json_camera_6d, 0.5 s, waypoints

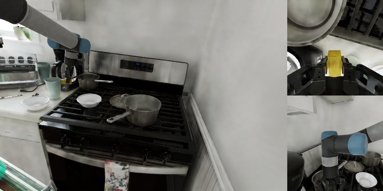R -503 -105 1034, -28 89 36, 18 42 -89, 25. Camera 498, 11 -90 -42
{"arm": {"position": [-0.503, -0.105, 1.034], "rotation": [0.942, 0.189, 0.279, 0.180, 0.417, -0.891], "gripper": 0.025}}

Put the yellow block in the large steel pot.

{"arm": {"position": [-0.482, -0.171, 1.015], "rotation": [0.944, 0.185, 0.274, 0.175, 0.423, -0.889], "gripper": 0.000}}
